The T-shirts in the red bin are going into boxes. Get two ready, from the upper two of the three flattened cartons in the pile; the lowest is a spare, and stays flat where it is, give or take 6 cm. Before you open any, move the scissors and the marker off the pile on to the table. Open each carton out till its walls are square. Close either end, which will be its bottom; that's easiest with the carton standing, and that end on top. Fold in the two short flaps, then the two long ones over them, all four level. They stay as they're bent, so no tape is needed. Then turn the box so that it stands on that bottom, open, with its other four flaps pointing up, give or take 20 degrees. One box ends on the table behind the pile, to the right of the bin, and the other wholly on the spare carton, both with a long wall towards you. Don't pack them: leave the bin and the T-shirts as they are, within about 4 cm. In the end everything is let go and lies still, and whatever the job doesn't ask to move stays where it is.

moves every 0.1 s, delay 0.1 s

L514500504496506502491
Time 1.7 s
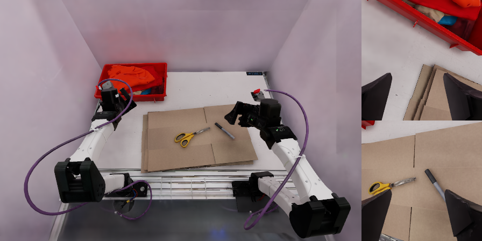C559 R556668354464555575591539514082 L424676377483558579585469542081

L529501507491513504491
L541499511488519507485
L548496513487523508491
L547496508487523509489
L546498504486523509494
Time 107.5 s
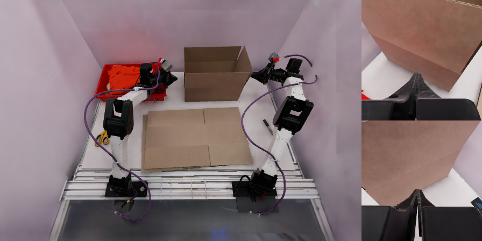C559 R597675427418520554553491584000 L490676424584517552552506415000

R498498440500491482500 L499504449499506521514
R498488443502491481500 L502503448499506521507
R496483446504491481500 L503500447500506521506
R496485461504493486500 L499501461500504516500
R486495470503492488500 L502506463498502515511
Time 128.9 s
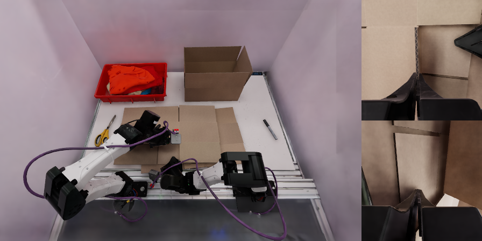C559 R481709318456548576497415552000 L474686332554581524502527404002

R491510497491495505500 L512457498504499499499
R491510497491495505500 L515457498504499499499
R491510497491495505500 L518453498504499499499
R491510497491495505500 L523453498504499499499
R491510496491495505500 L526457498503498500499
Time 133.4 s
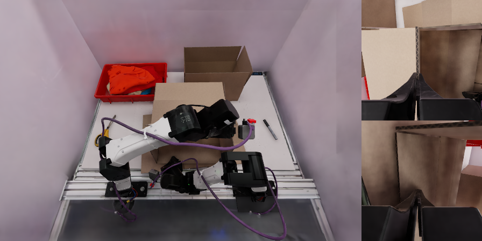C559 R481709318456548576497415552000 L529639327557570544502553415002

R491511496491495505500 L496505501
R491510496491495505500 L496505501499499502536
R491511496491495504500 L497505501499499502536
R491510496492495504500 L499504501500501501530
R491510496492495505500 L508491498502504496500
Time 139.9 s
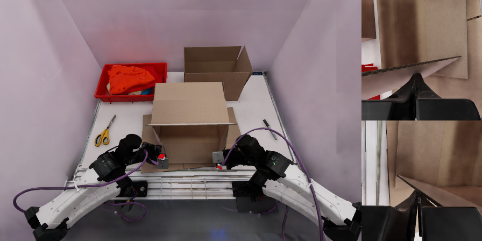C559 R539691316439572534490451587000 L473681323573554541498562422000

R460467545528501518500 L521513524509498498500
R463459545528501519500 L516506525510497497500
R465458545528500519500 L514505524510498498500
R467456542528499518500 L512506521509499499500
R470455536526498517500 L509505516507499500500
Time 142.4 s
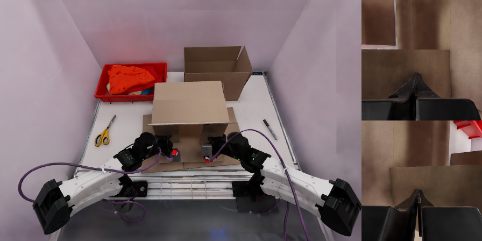C559 R526687335431548554498424565000 L482687337573544553500576435000

R497495501
R498497500
R499498500
hold
hold
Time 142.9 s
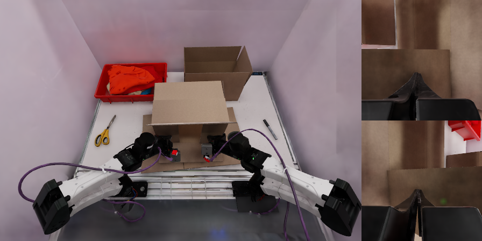C559 R526685335430545555499422563000 L482687337572545553500576435000

R500503499
R500503499
R501503499
R501503499
R501503499
R501503499
R510507491495497502500 L502491488
R520511483491494504500 L504482476
R528514475488491506500 L505473466
R523519475488491504500 L502474475498499499500
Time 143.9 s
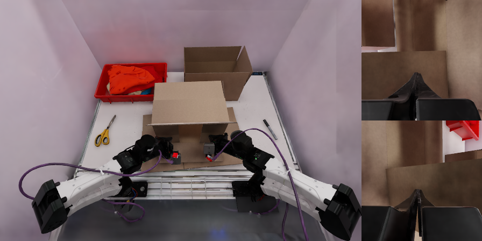C559 R530682335428541555504423564000 L484685331574545550497577436000

R517528472484490502500 L499468484496495499500
R515530473480490502500 L498466488493493501500
R520531475477491502500 L501459483492494501500
R516525479482493502500 L501467486493496500500
R509517479483492504500 L498470489491494502500
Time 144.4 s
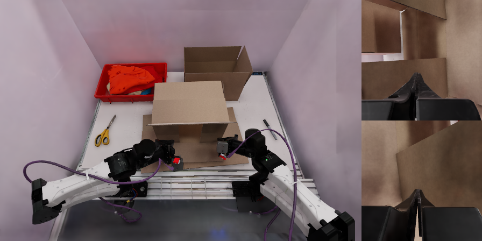C559 R541688332426547548507435575000 L487669324576543549500575434000

R506508482483493506500 L496472491490494503500
R511505487482495507500 L500462489489494503500
R508504490485496506500 L500467490492496501500
R506505487484495506500 L498467490491495501500
R505505486483495507500 L496469489490495503500
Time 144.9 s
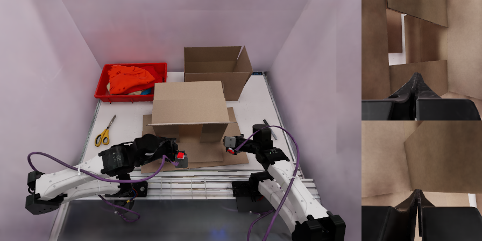C559 R545689331423551539509448585000 L489659321572550548500569428000

R509502490481498507500 L499459488489496502500
R507502490485498507500 L499464490492497500500
R505503487484498507500 L496468494491497501500
R506502486484498508500 L494471496490497503500
R509499490482499509500 L496458498490498502500
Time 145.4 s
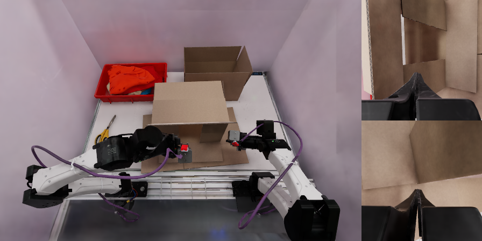C559 R550690332423554534513461591000 L491647319570554546501563423000

R505499490486499509500 L497465498492498500500
R504501487484499509500 L494468498491499501500
R503499486484500509500 L492470498489500502500
R506495491482501510500 L495460501488500502500
R503496491485501510500 L495469499491500500500
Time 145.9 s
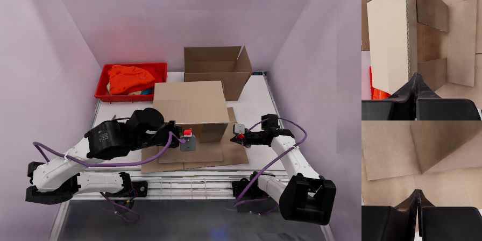C559 R556690334423557527517479596000 L492629321569558543504557418000

R501497490484502510500 L493479507489501501500
R500495490483503510500 L491488516488502502500
R501494493481504510500 L492484527487501502500
R502494497479506510500 L497495528488504501500
R501494497478507510500 L498510523489507501500
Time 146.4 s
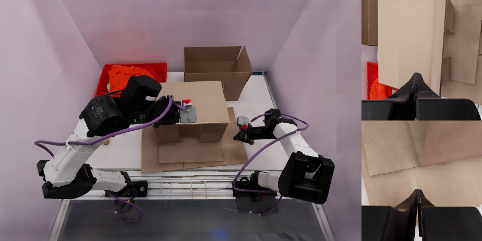C559 R560691337422559521522495597000 L491621333567562541509548413000

R500494495479507510500 L497518516490508501500
R499494496477508509500 L499526504494507500500
R498494496476509508500 L502535493496507499500
R497494497475509508500 L503542488498506499500
R496494498474510507500 L503523477505505495500
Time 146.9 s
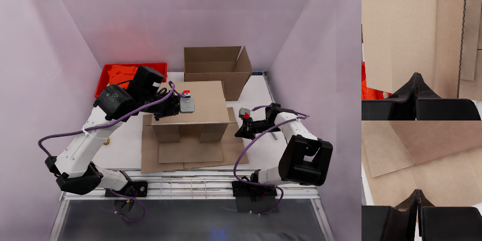C559 R562689341420558516528512595000 L489638337563571530504536407000

R495495498473510506500 L506504467510505493500
R495495497474510506500 L508495463512504492500
R493495498473510505500 L505500466512501493500
R493495499472510505500 L501512473510497495500
R492495499473509504500 L500519478509495496500
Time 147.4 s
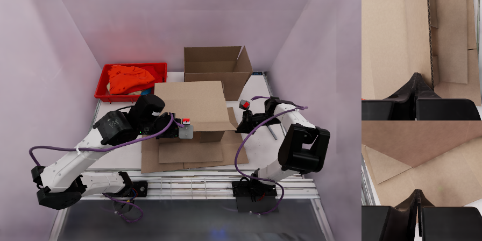C559 R563689346420559513536530588000 L490644325568566532498545411000

R493495499473510504500 L500524485509495496500
R493495498473510504500 L501526492511495495500
R493495498474510504500 L500525497511495495500
R493495499473510504500 L502526504512495495500
R493494499472510504500 L503525511512496494500
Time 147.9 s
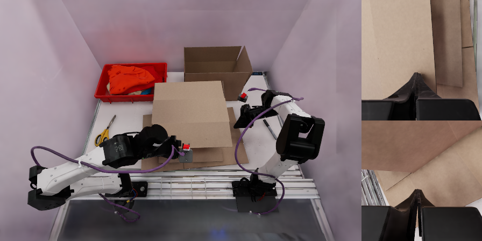C559 R562688353421561507545549575000 L489660317567564539496555417000

R493494498473510504500 L503523515512496493500
R493493499472510504500 L504521522513498494500
R492493498472510503500 L505515528514499493500
R493493498473509503500 L506511531514500494500
R493493497474509503500 L506505531514500494500
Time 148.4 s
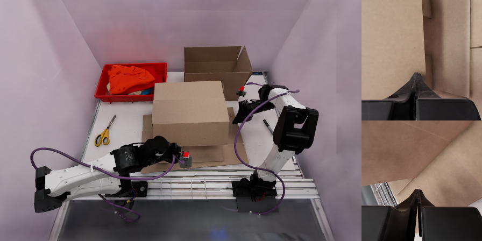C559 R561687359421561502551563558000 L488676324565559548500564423000

R493493495474509504500 L508498527513502494500
R494493495476508504500 L509495524511503495500
R494494494478507504500 L508494520509503495500
R494494491481505503500 L507493515508503496500
R494493491482505503500 L507493512506503496500
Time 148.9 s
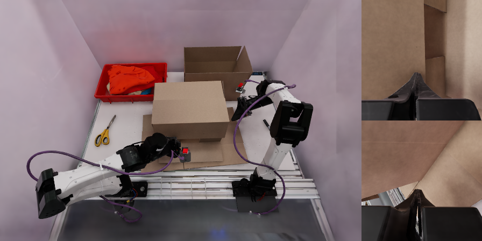C559 R561687362421561498554572543000 L488679332566552554501571430000

R494492492482505503500 L506493511505503497500
R494493495481506503500 L505494511504502498500
R495494495480506503500 L504495511503502498500
R494494495480506503500 L504496510503502498500
R495494492482505503500 L503496509503502498500
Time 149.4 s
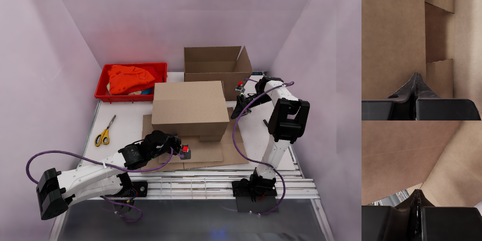C559 R560686365421560495556576532000 L489678336567549555502574432000

R495494489485504503500 L503496505502502498500
R495494487488503503500 L503496502502502498500
R496494487489502503500 L503496502
R496494488490502503500 L502496502
R496494488491501503500 L502496502
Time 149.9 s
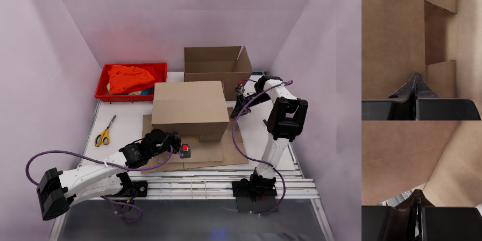C559 R560686365420560494557578526000 L490678337568548555501574433000

R496495490492501503500 L502496501
R497497492494501503500 L502496501
R497498495496501503500 L501497500
R498498498498501502500 L501498500
R498499499
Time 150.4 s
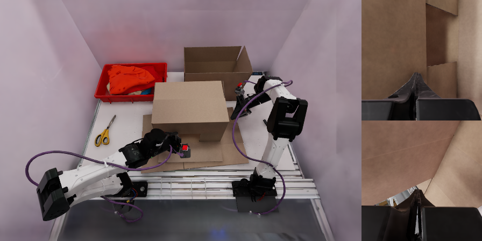C559 R559685363420559490556580521000 L490678337569547555502575434000

hold
hold
hold
R498500504496502501500 L488502492497502498500
R497499509491504500500 L476505484495505495500
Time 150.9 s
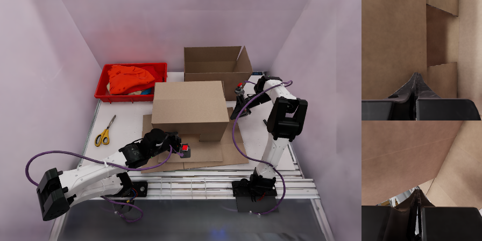C559 R559685362419557490555581519000 L490678337569547555502575434000

R495498514487506500500 L464509475492507493500
R496497513490504500500 L472510476492507496500
R488494509492504500500 L473517474487508497500
R480493505493503500500 L472523473482509497500
R479493505495502499500 L470528475480508498500
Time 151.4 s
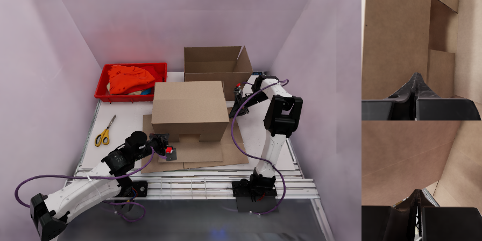C559 R556686365417555486555584504000 L478676334576541551509571430000

R484494506 L470525476477506496500
R494496507 L477522476473507494500
R500496509503502499500 L478523480468506493500
R503497509504502499500 L478516483467504492500
R503497508505501499500 L484508483468505489500
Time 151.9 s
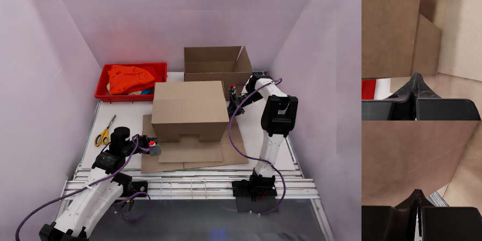C559 R551685365418554483555583499000 L462683333575548546519551416000

R503497508505501499500 L486504482470504488500
R503497507505501499500 L487504483470503487500
R503497506504501499500 L487502483470502487500
R503497503 L490500486470501487500
R502497501 L492498488471499487500
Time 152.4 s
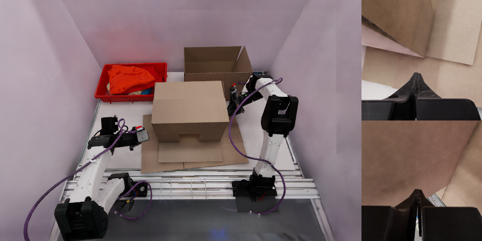C559 R551685367418555486555583501000 L452687334577554533527518406000

R501497500 L496496491471498487500
R500497499 L498493493472496488500
R500497499 L500491498471494488500
R500497499 L502491500470492489500
R500497499 L504490503468490490500
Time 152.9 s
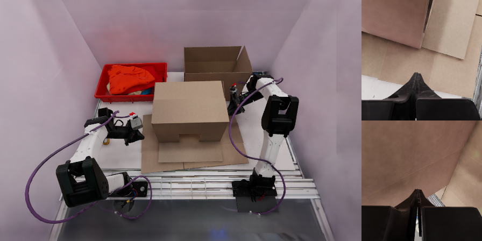C559 R552685367418555486555583501000 L448689338580557521533489406000

R500497499 L505490504467488490500
R500498499 L506491506466487491500
L507491506465487493500
L508491506464487493500
L509491506464488494500
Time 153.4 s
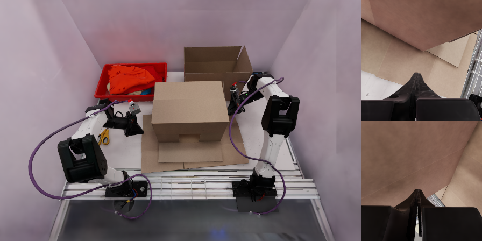C559 R552684367418555487556583502000 L447688345580557517543464418000

L509492505463487495500
L509492505462487495500
L509492505462487496500
L509491506462488496500
L508491505462488496500
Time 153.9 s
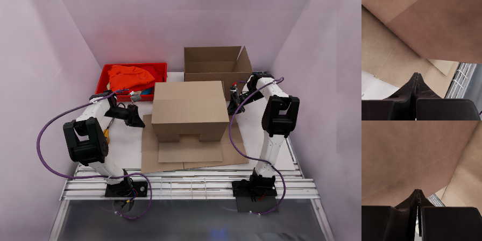C559 R552684367418555487556583502000 L448688354580559510553438442000

L509491504462488496500
L509490503462488496500
L509489503462488496500
L511488504462488496500
L512488503463488496500
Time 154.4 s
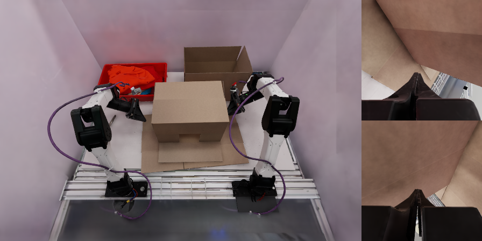C559 R552684367418555487556583502000 L448688362581559503557424469000

L513488497469491496500
L516487492475494497500
L518487489480496497500
L519486489484497497500
L518488490486498497500
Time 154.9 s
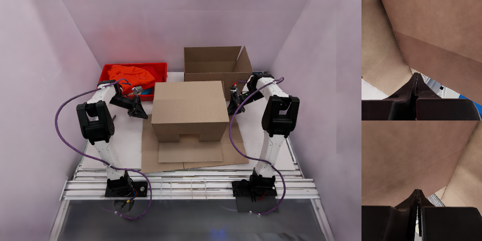C559 R552684367418556487556583502000 L451687365581558498558419491000

L517489492487498497500
L516489493488498497500
L516490494489498496500
L514490494490498496500
L511490494491498496500
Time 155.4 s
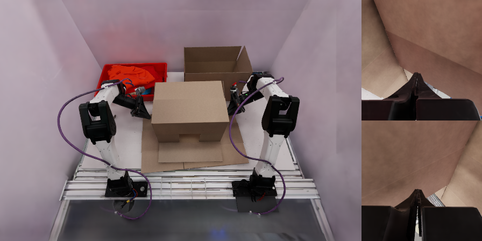C559 R552684367418556487556583502000 L455687365581558495558419497000

L509490494492499496500
L509490493492499496500
L508490492492499496500
L508490492492499496500
L508490493493500496500
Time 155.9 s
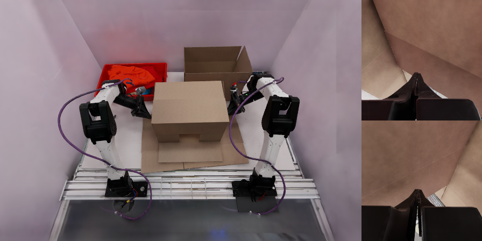C559 R552684367418556487556583502000 L455686365581558496558419499000

L506491494494500497500
L504494495495500498500
L502496495497500499500
L500499497
hold
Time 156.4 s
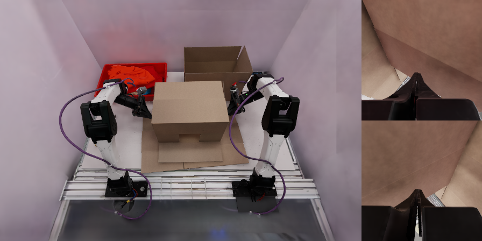C559 R552684367418556487556583502000 L457684364583556493556417503000

hold
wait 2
R495500498 L505501500
R491500497 L510501501
R488500497 L513501501
R489498499 L512501500
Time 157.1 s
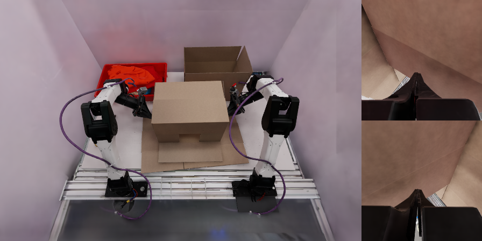C559 R551686366418555485556583499000 L459684364583556491556417504000

R490495501504501501500 L510500500
R490493502505501501500 L508499500
R492491503505501501500 L507498501
R489490504505501501500 L508497500
R488490504505500501500 L509496500
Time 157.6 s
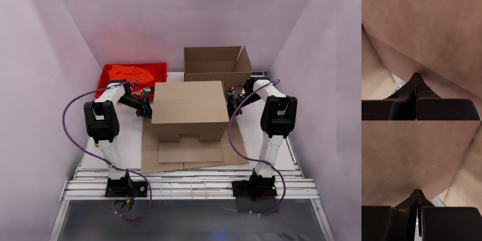C559 R548687365418556485557582498000 L462685364582556490556418505000

R489490503505501502500 L508495500
R489490503505500502500 L508495500503500499500
R489491502504500503500 L507495500504501499500
R489491502504499503500 L507495500504501499500
R489490502504499503500 L507495500504501499500
